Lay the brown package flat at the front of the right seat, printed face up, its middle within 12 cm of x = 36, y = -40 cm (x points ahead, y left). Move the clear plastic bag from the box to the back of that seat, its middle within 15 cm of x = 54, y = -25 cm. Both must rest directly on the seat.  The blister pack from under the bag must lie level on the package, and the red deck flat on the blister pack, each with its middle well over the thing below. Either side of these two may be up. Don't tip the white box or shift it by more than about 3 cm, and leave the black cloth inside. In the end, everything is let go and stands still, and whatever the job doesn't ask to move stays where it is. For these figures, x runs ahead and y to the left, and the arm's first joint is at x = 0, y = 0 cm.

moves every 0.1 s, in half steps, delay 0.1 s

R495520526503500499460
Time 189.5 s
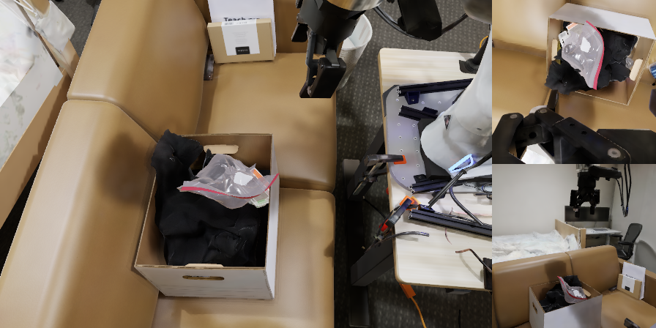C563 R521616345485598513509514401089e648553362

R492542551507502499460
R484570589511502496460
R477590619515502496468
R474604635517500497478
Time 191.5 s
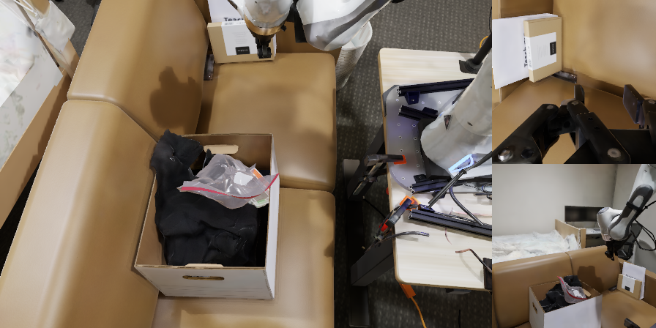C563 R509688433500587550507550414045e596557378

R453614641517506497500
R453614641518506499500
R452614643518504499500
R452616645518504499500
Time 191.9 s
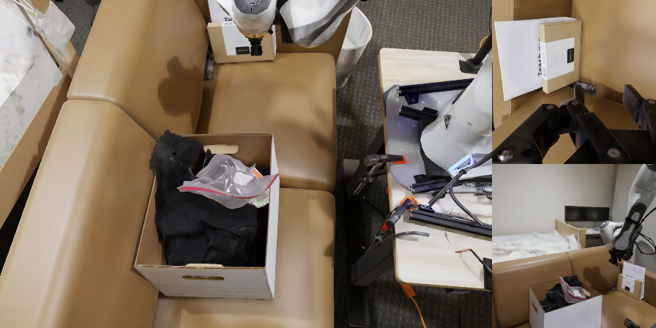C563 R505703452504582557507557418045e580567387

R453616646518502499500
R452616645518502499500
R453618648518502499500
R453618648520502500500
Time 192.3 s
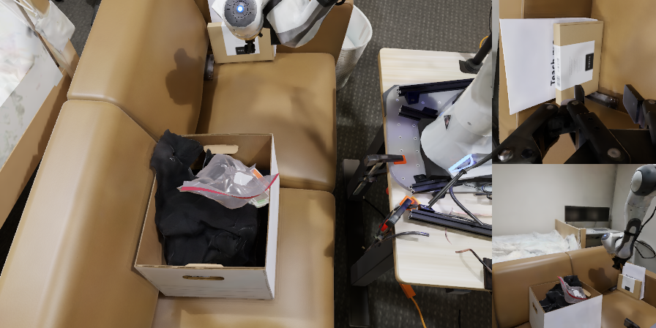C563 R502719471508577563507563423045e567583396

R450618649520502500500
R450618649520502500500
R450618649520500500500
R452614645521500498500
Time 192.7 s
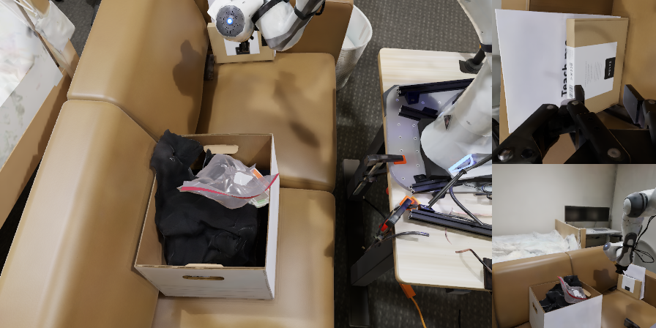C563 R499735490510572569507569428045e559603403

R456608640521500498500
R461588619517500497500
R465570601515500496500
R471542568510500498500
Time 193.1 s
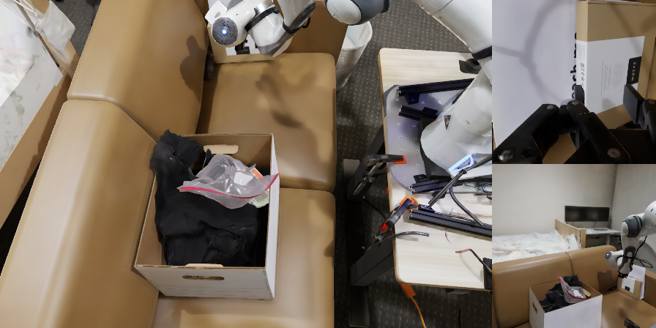C563 R496750507511566574507574433045e557624410

R476520544507500499500
R482506525
R490496517
R496494514
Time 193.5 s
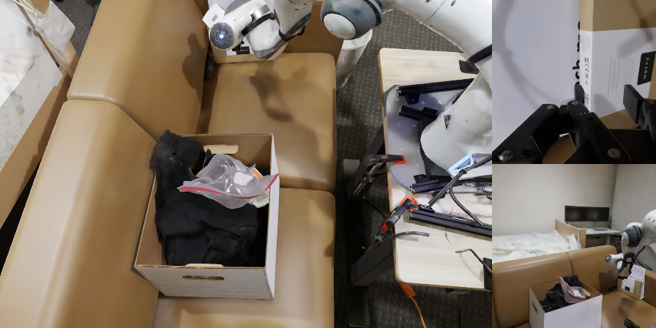C563 R493753510510565576507575435045e557633412

R499494513
R500498509
R502502505
R503504503
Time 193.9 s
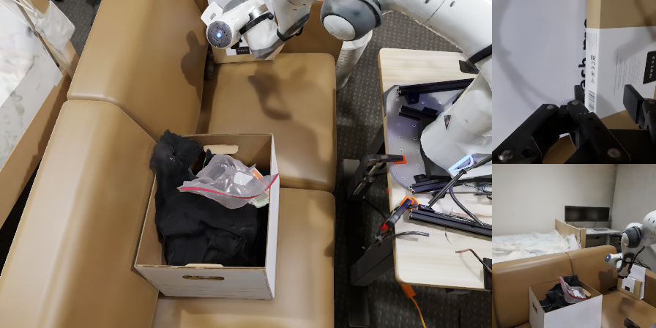C563 R492752512511564576508576435045e557634412

hold
hold
hold
hold
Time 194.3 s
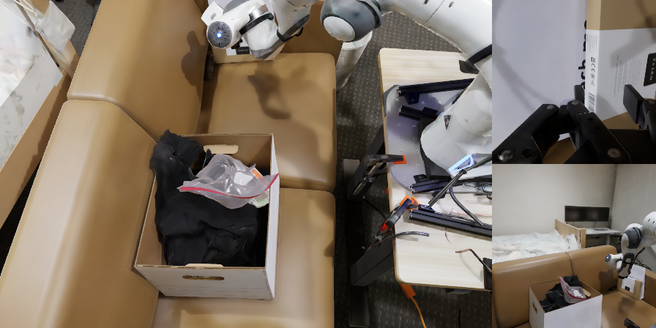C563 R493752512511564576508576435045e558636413

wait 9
R502520514
R506540531501502498500
R508556541
R507568547
R502564538
R496554529
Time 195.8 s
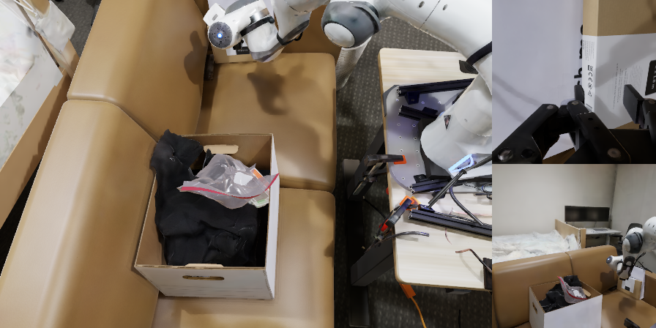C563 R495759517514564575508575434045e560643415

R492542514
R489532504
R488518488
R487508474
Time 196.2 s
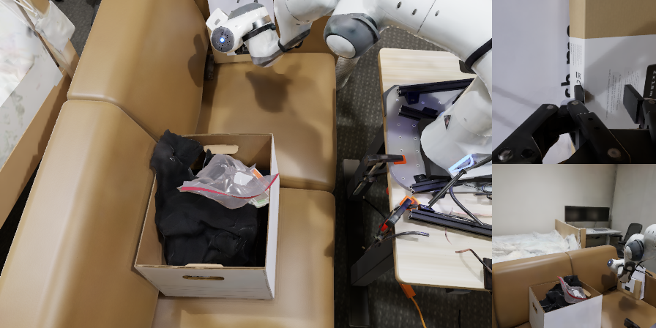C563 R496764518514564576508576435046e562650416

R487504457
R488502440
R489504427
R493504418
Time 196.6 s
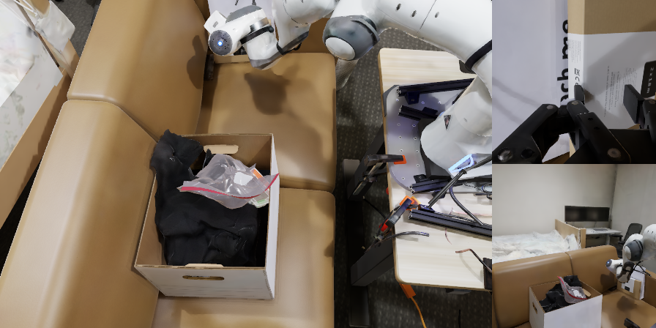C563 R494764515514563576508576435046e561649414

R497506420
R502508424
R503498440e480448482
R505486456e485446489
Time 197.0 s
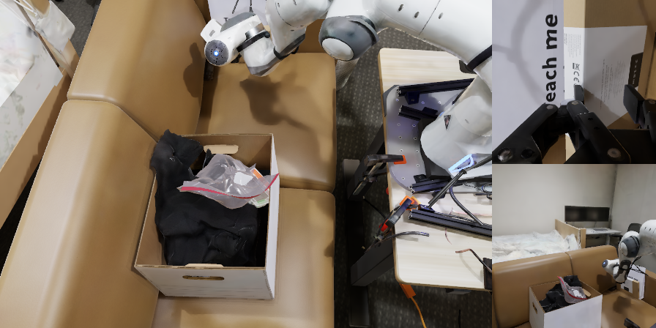C563 R492764505514563576509576435046e557644410

R508486473
R509484484
R510486493
R509488495
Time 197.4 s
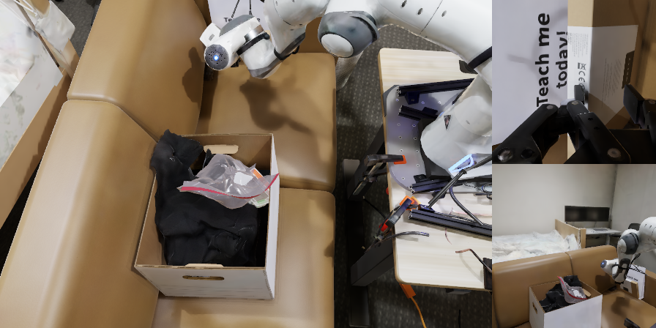C563 R492763503514564576509575435046e556641409

R507490494
R506490496
R505490498
R503492497
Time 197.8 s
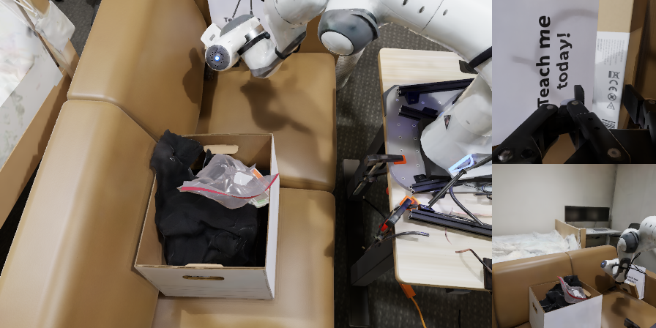C563 R493763502513563576509576436046e556640409

R501494498
hold
hold
R498504499
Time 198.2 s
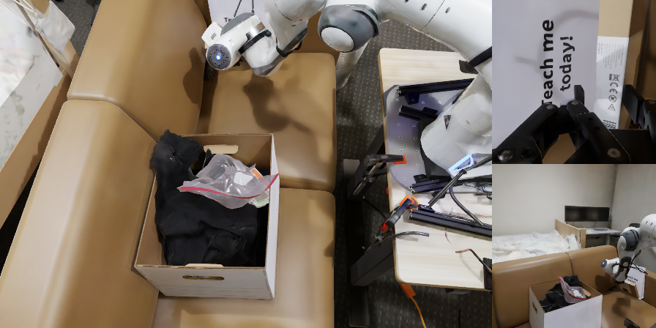C563 R494761502513563576508576435046e556638409

R497504501
R497504501
R497502503
R497502503
R499510508488502501500
R500516515478504501500
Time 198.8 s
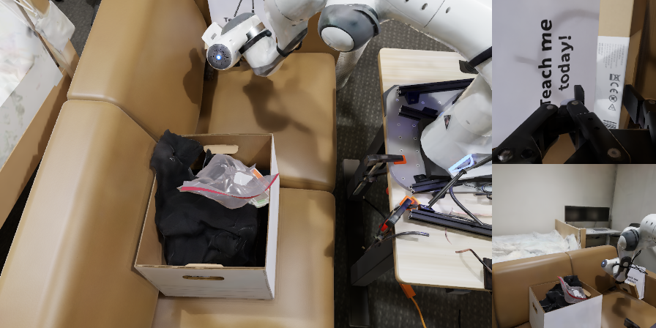C563 R493762502513564576508576435046e557638410

R502522521462506500500
R503524528451508502500
R501524531444506503500
R501524531439506503500
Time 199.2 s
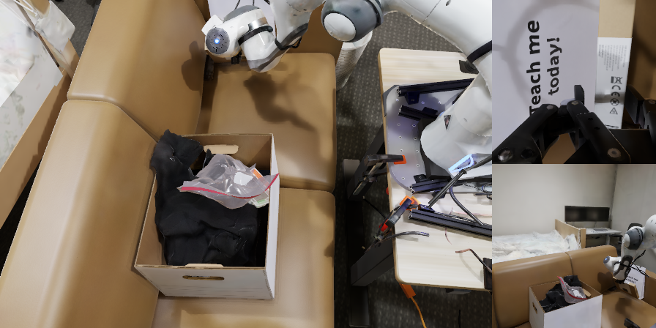C563 R494764503515577562504562422046e561638416

R502526525442506502500
R502530521445506501500
R503534512454506499500
R502536505462504500500
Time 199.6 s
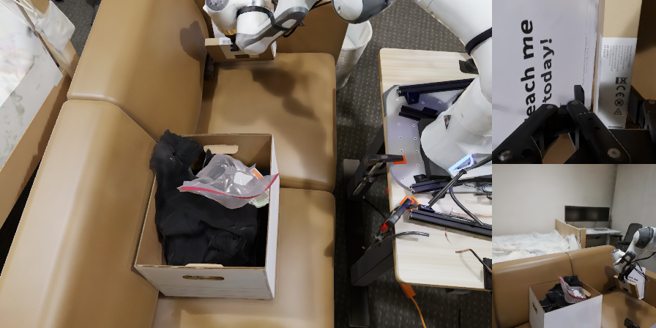C563 R494764507515591539500540408046e568642424

R503534503476502500500
R504530500483502499500
R506526501490502498460
R509520500492500499460
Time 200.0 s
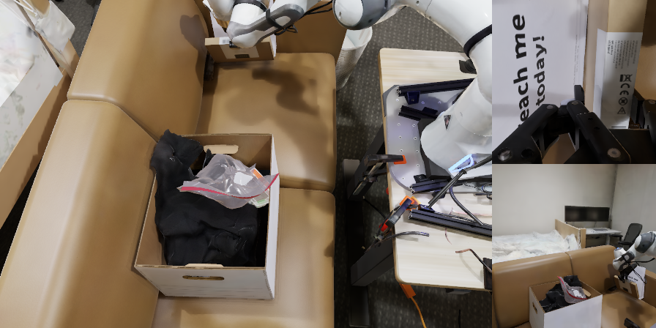C563 R493766507514594532499532405043e570649425

R509516500493500497460
R510514498493500497467
R509512500495500498475
R508512497495500498478
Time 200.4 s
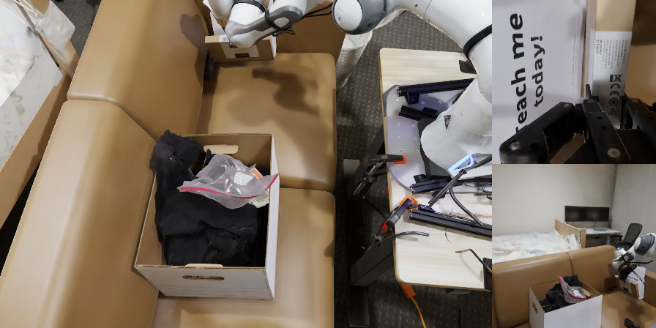C563 R493767507514594530499531405022e570652424

R508512497496500498478
R508512497496500498478
R508512497
R509512495
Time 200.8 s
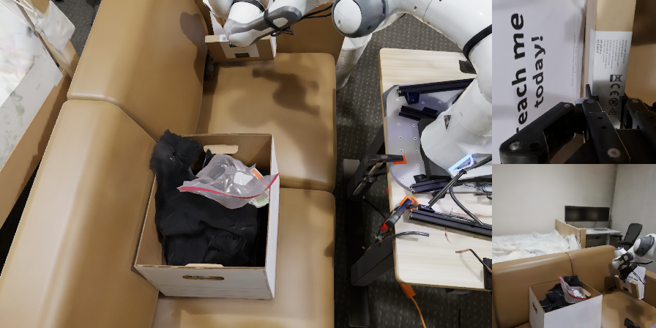C563 R493767508515594529499530405022e570653423

R509512495
R509512495
R509512495
R509512495
R509512495
R508512497
R508512497
R508512497
R508512497
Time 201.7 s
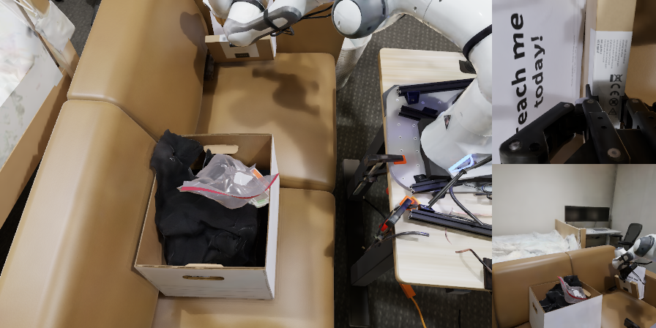C563 R493767508515595529500530404022e570653424

R508512497
R509480495
R509448495
R520406489
R531366485
R545328479
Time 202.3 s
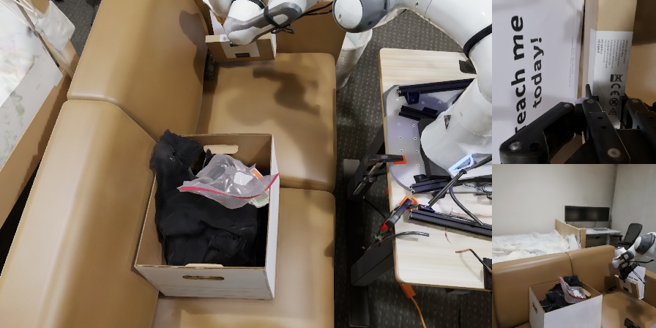C563 R494763506515595527500528404022e570644426

R561304473
R575316461
R588348441
R584410437e541328488
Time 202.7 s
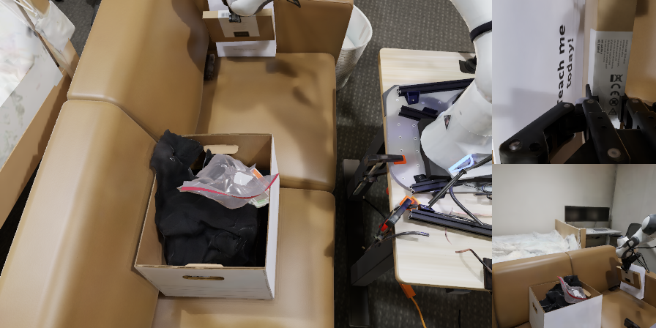C563 R496738507514595528500528404022e573622429

R563444454e529382485
R542462475506502501490
R531470490507504503490
R523468502507504503490
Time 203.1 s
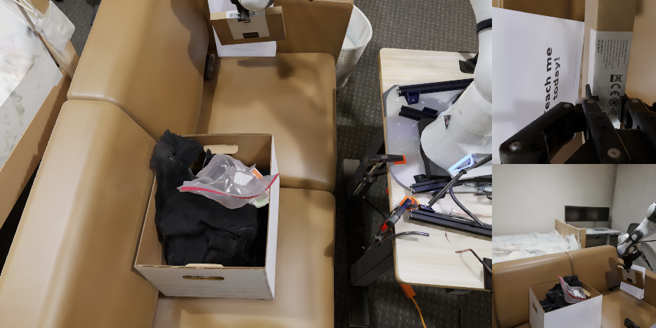C563 R501735500516595526502526403022e576609429

R518466508509504504490
R516466507507504503490
R513472500
R510484492
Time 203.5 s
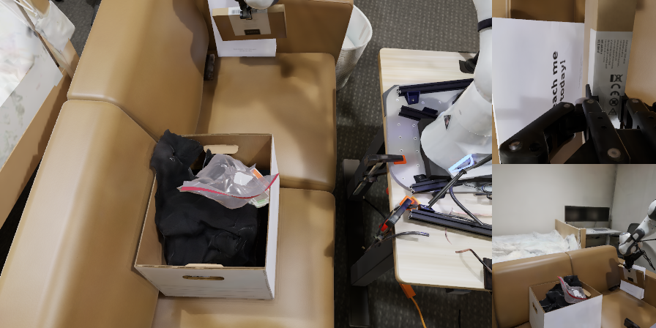C563 R503731503515595528499529404022e577606428

R505498489
R501506492
R499510497
R497508503
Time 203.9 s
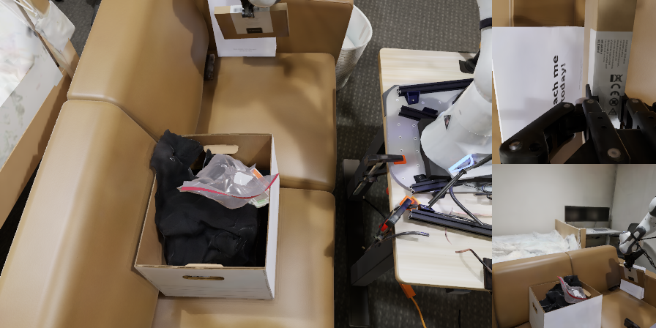C563 R504730501515595529499529404022e577603428

R495504506
R493504506
R493504506
R493504506
R493504506
R493504506
R496504505
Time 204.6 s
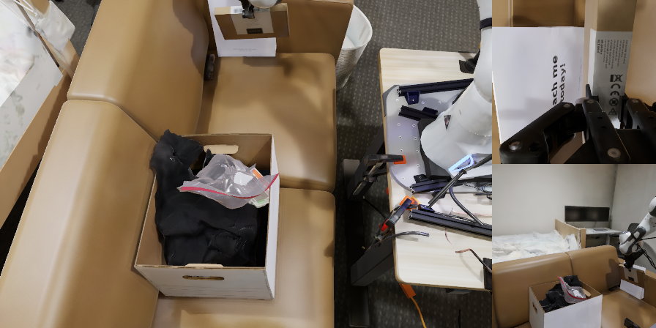C563 R504730501515595529499529404022e577603428

R497506503
R497506501
hold
hold
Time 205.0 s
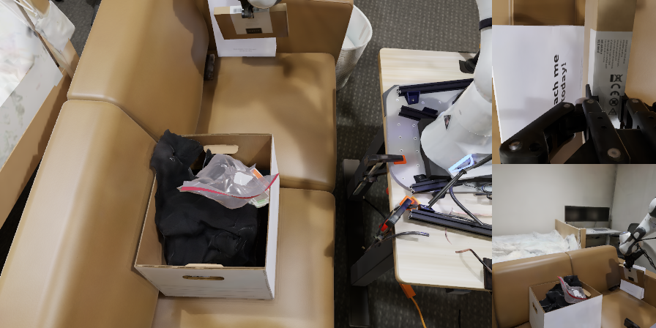C563 R504731502515595529499529404022e577604428

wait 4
R503500497e500498500
R510504493496502498490e502498501
R517510488492504499490e502498501
R528520482487508499490e504500502
R541530473481512498490e505500504
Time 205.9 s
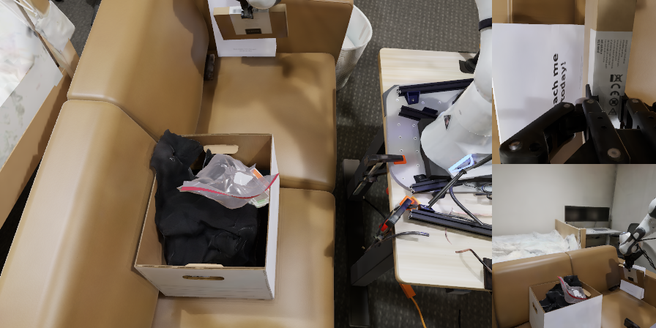C563 R504732501515595528498528404022e577605428

R553538465475514497490e506500505
R561542458469516497490e508500506
R566546451466520498490e510500507
R569546446463522499490e510498507
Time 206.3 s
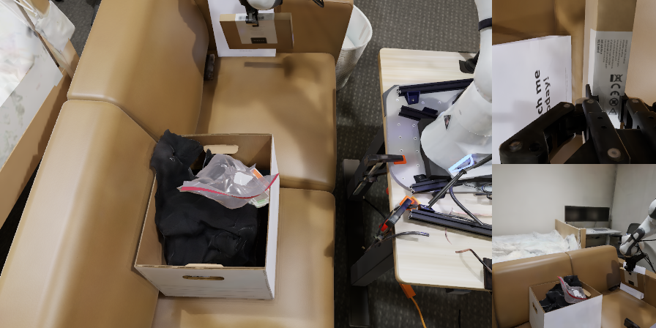C563 R510738497517597515490517402022e578606429

R571548440460524501490e512498508
R572546434459528503490e512498508
R569546430456530504490e514498508
R566542427457532507490e514498508
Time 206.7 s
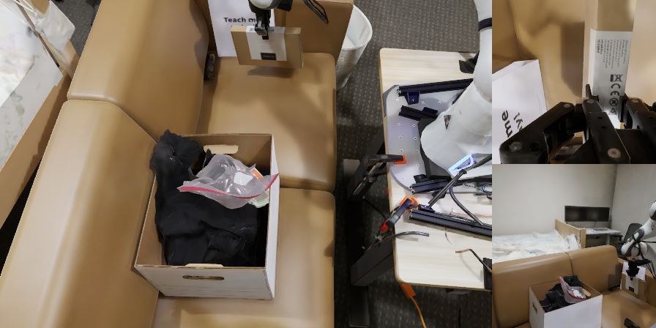C563 R519746489516599495476499403022e579607430

R563538425456534511490e513498510
R558534425457536513490e514498508
R553530427456538515490e516498509
R547526431459540519490e515498511
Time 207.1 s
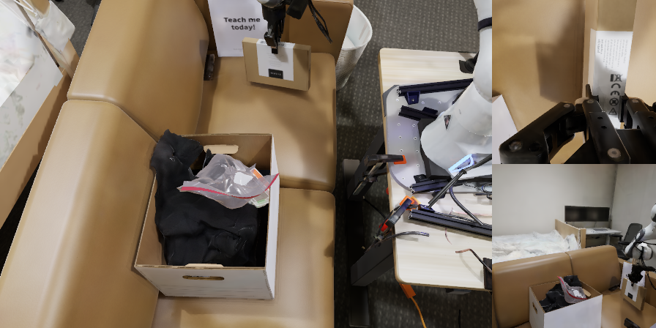C563 R527752479508596472460477411022e580608432

R540522437460542521490e517498512
R532516444463542523490e517498512
R529512452467544524490e517498510
R522508462471546526490e517498510
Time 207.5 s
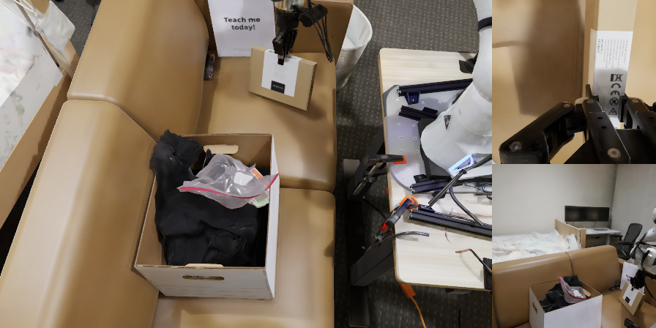C563 R531757471490589456446458427022e582609433

R518504471472548527490e517496510
R515502481476548529490e517498510
R515500491480548528490e517498510
R515498500485548528490e517496510
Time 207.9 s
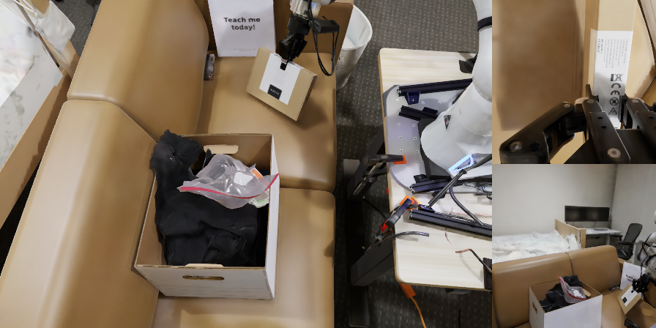C563 R532759469468581452438443446022e583610435

R516496509488548527490e517496510
R515494516491546524490e516496509
R516494523496544524490e516496509
R518494528498542523490e516496507
